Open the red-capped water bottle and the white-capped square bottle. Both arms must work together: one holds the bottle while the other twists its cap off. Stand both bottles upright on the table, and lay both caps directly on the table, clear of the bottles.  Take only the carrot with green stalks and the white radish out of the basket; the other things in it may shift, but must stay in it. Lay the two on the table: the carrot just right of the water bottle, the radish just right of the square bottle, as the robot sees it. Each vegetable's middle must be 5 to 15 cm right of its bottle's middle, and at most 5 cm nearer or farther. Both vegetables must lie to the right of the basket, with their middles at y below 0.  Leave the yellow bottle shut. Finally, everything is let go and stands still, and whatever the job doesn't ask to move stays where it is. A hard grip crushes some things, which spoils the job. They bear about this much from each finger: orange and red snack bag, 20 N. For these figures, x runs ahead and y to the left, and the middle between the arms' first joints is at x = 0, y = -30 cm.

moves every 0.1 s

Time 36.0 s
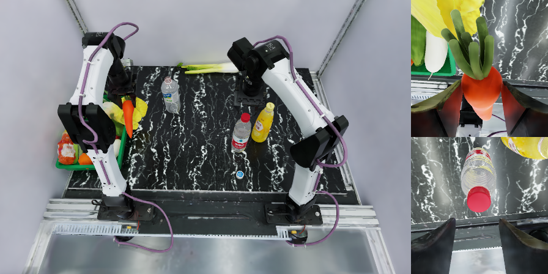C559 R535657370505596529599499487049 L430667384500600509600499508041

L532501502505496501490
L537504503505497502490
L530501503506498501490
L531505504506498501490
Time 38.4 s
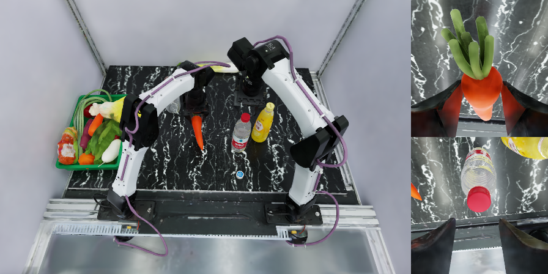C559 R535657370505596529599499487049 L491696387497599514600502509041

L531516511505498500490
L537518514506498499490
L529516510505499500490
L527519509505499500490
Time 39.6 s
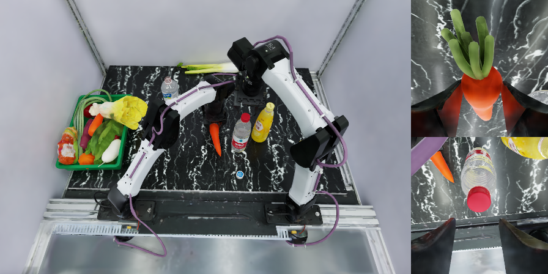C559 R535657370505596529599499487049 L509712389496598517599502510041

L505509509504500499490
L504510507504500500490
L502510505503500501490
L500512504
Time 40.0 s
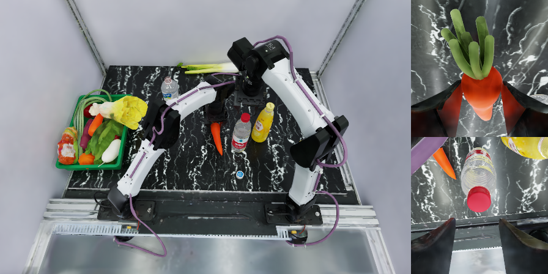C559 R535657370505596529599499487049 L510713391498598519599500510041

L499514502
L499513502
L499511501
L499509501
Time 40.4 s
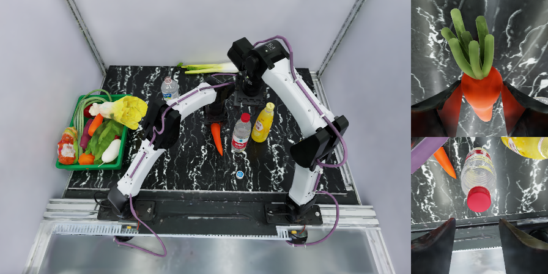C559 R535657370505596529599499487049 L510714391498598519599500510041

L498509502
L499509501
L498508501
L499506501
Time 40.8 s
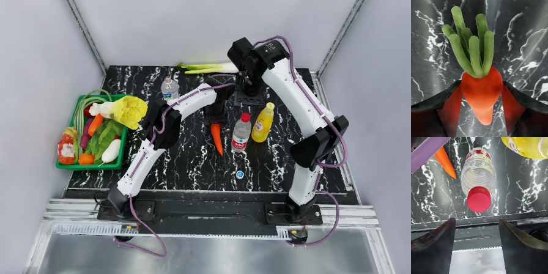C559 R535657370505596529599499487049 L510715391498598520599500511041

L499504500
L499502500
L499502500
L499502500
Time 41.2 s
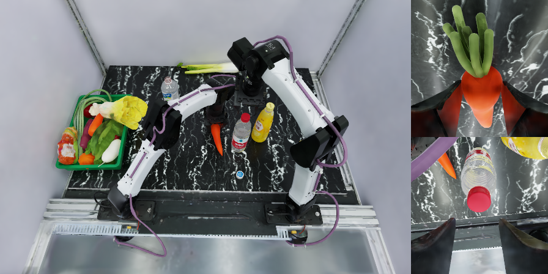C559 R535657370505596529599499487049 L510716392497598521599501510041

L499502500
hold
hold
hold
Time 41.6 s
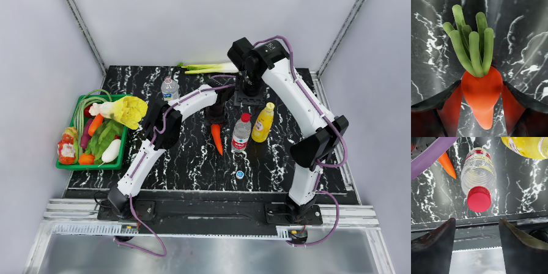C559 R535657370505596529599499487049 L510716392497598521599501510041

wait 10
L499499499500500500525
L499499499500500500525
L499499499500500500524
hold
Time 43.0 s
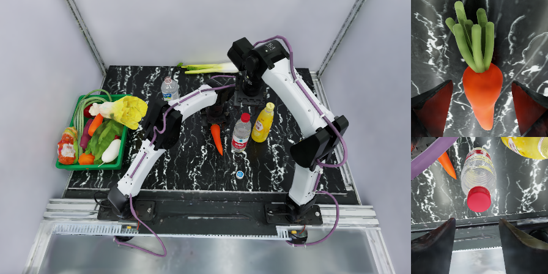C559 R535657370505596529599499487049 L510717391496598521599501510065

hold
L500498500
L501497501
L501481501
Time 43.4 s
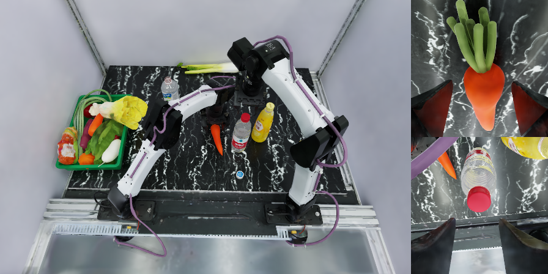C559 R535657370505596529599499487049 L510717391496598520599502510065

L501466501
L487452497502502498500
L472446493504504497500
L458456486504506498500
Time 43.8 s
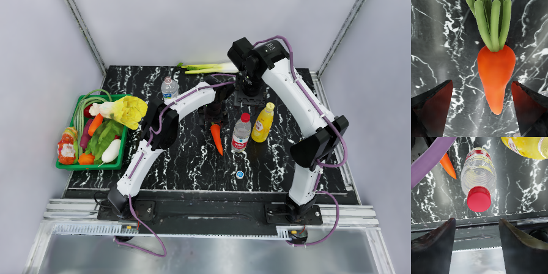C559 R535657370505596529599499487049 L504711387493598517599506508065

L457455490507506496500
L463459499510506493500
L478471504509505494500
L478480503508505495500
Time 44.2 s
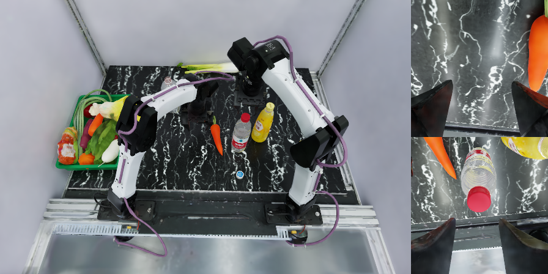C559 R535657370505596529599499487049 L490702382494598519600505505065

L475484501507506495500
L466484495507506495500
L474479501508505494500
L477475503509505493500
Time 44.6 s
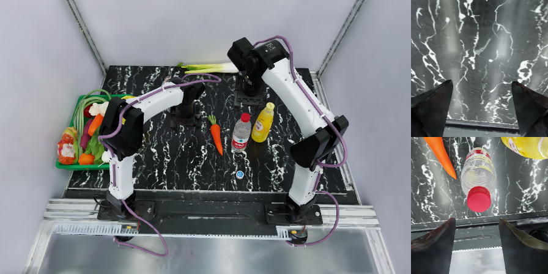C559 R535657370505596529599499487049 L478701379494598520600506503065

L478478502509506493500
L469483495507506495500
L476484498506505495500
L476481500507505494500
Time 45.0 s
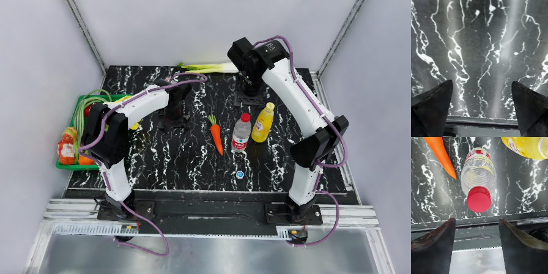C559 R535657370505596529599499487049 L468698376495597523600505500065

L476482499508507494500
L468484493507507494500
L476484497507506495500
L477482499507506494500
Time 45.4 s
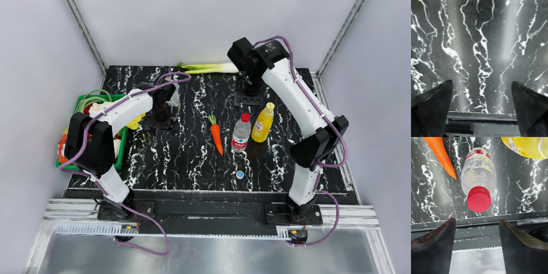C559 R535657370505596529599499487049 L457696373497597525600504498065

L476484498507507495500
L469487493506508495500
L474486496506506496500
L475485497507507496500
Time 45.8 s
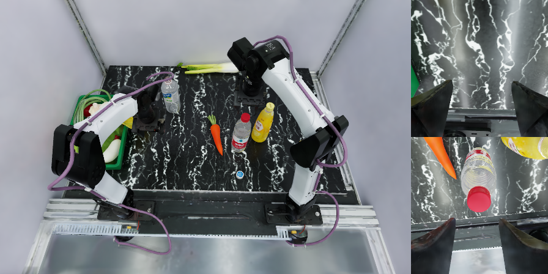C559 R535657370505596529599499487049 L446693370498596527600503496065

L475488496507508496500
L468490490506508496500
L474489495506507496500
L475489497507508496500
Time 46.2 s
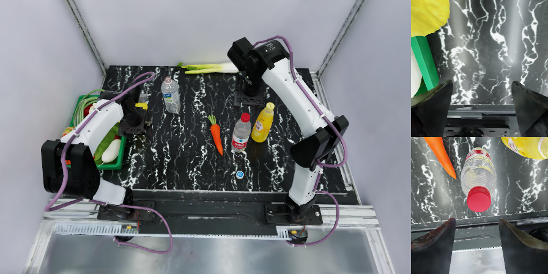C559 R535657370505596529599499487049 L435692366499595530600503494065

L474492495506509497500
L467495490505509497500
L474493494506507497500
L475493495507509497500
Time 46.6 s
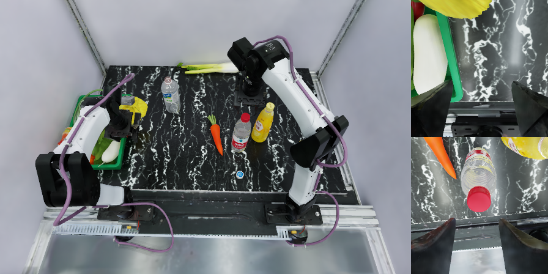C559 R535657370505596529599499487049 L424691363500595532600503493065

L474495494506510497500
L470497492506510496500
L474495495506509497500
L481496498506510497500
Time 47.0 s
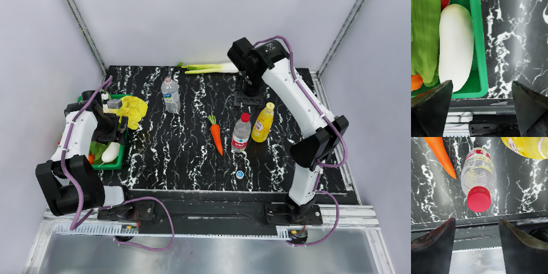C559 R535657370505596529599499487049 L413691359501594533600502491065

L486496500506510497500
L487497500506509497500
L488497500506507497500
L492497502505507497500
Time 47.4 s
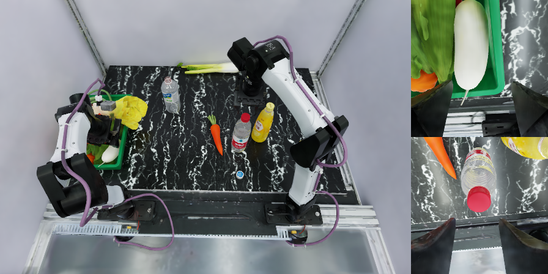C559 R535657370505596529599499487049 L407692358503594534599502487065

L495497503505507497500
L496497504505506497500
L496497504505506496500
L496498504505505496500
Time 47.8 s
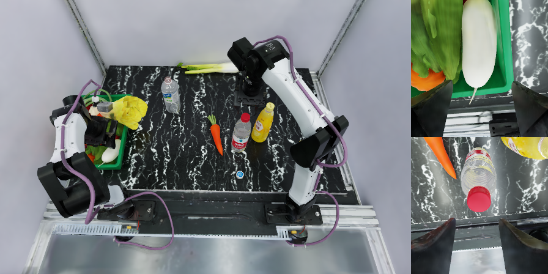C559 R535657370505596529599499487049 L404692357504594535599502484065

L496498504505505496500
L499498506504505497500
L502498507504504497500
L504498507504504497500
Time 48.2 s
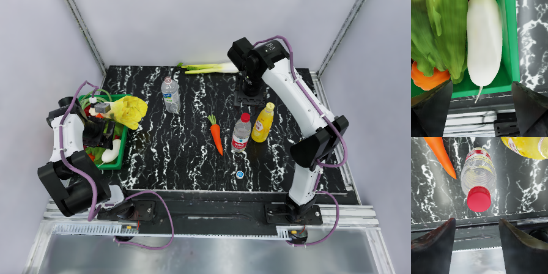C559 R535657370505596529599499487049 L402692356505593536599502483065

L505497507504503496500
L505497507504503496500
L504497507504503496500
L503497507504502497500
